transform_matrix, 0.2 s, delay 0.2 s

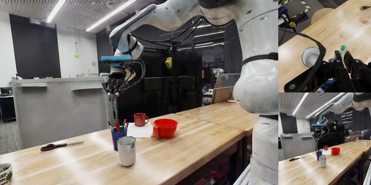R 483 235 263, -46 49 -74, 72 70 2, 13. Camera -39 506 337, 78 -62 -9, -63 -78 -3
matrix: -0.525 0.717 -0.458 0.483 0.523 0.697 0.491 0.235 0.672 0.018 -0.740 0.263; gripper: 0.013

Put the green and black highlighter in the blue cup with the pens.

matrix: -0.490 0.700 -0.521 0.486 0.465 0.714 0.523 0.221 0.738 0.014 -0.675 0.265; gripper: 0.000
